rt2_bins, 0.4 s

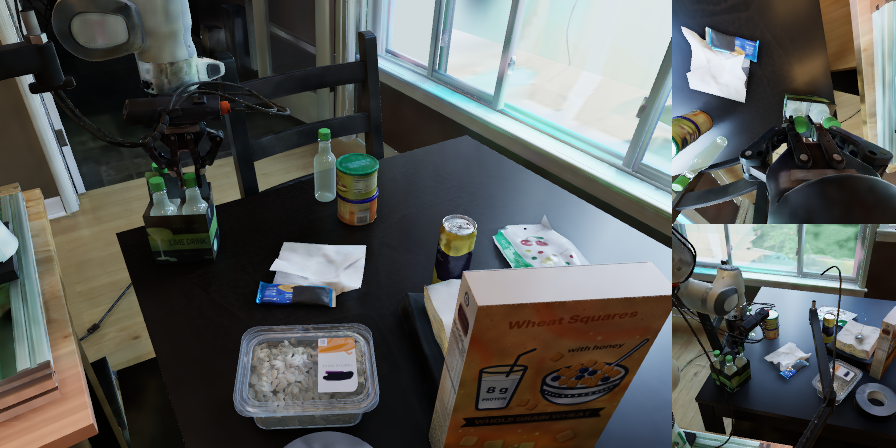R 369 -153 164, -2 -1 -100, -93 36 1, 26. Camera 197 -922 602, 43 69 -58, 85 -52 0

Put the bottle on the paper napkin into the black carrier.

0 128 128 128 128 128 128 254
